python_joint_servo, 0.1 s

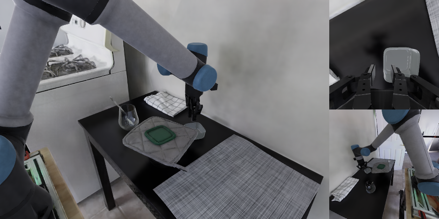R joints -191 -58 95 -127 -93 14, 647 -1 77, -3 -5 -100, -42 -91 6, 30. Camera 114 -427 527, 56 64 -53, 76 -65 1
arm.servo_j([-3.331, -1.009, 1.660, -2.209, -1.626, 0.247])
arm.gripper.move(0.030)

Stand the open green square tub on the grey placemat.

arm.servo_j([-3.330, -1.004, 1.660, -2.210, -1.626, 0.249])
